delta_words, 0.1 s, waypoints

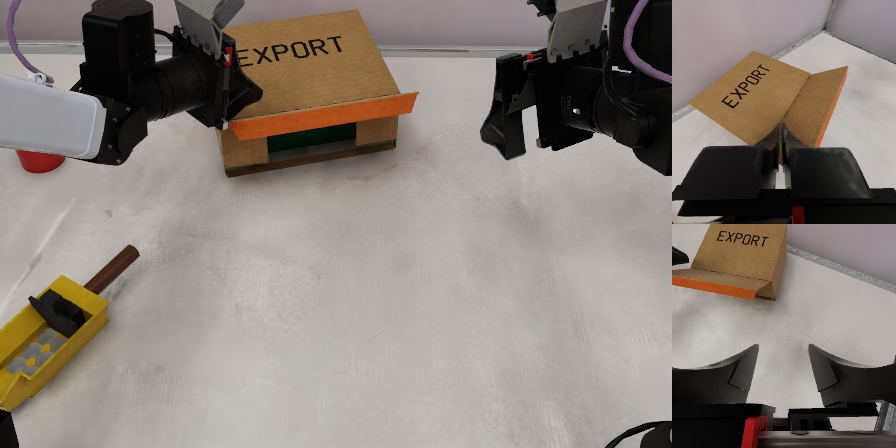R 202 519 629, -42 46 78, 88 0 47, 79. L -93 545 711, 68 23 69, 71 -1 -70, 0. Camera 699, 1 74 67, 100 -1 0

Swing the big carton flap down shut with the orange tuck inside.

R down 1 tipaway 0 open 1 L down 2 near 15 ccw 9
